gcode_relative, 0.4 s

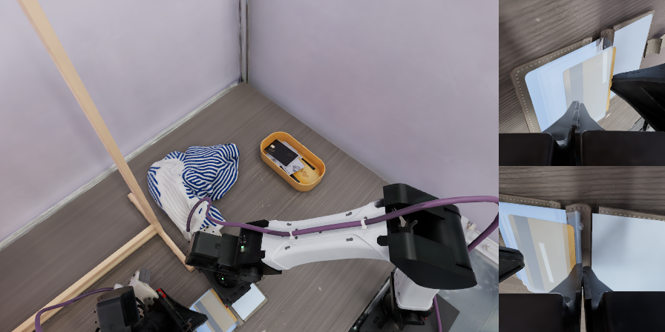R 274 -54 26, 21 26 -94, -7 -96 -28, 1. L 287 9 31, 7 -67 -74, -7 -74 66, 0. Camera 148 6 759, 38 -39 -84, -71 -70 0

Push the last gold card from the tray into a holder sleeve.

T1 G91 G1 X15.2 Y-82.7 Z53.8 A-2.6 B-0.1 C0.4 S20.3
T2 G91 G1 X0.0 Y0.0 Z0.0 A0.0 B0.0 C0.0 S0.4
